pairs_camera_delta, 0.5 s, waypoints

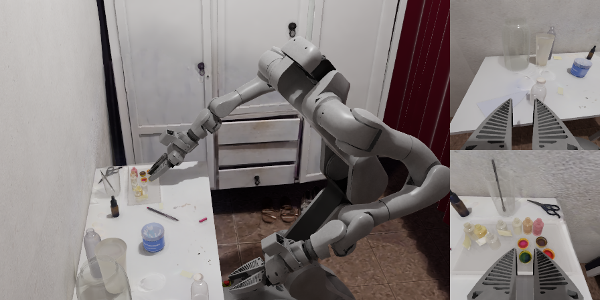R -299 101 2102, -70 65 31, -15 -55 82, 33. L 26 387 1491, -83 45 32, 1 -56 83, 41. Base. Camera 1299, 0 -83 -56

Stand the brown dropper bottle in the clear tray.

R: position x=-19 y=-19 z=-76 rotation rx=-1.1 ry=-10.3 rz=-4.4 grip=+13 | L: position x=+0 y=+0 z=+0 rotation rx=+0.0 ry=+0.0 rz=-0.1 grip=+1 | base forward=+0 left=+0 turn_left=+0.0
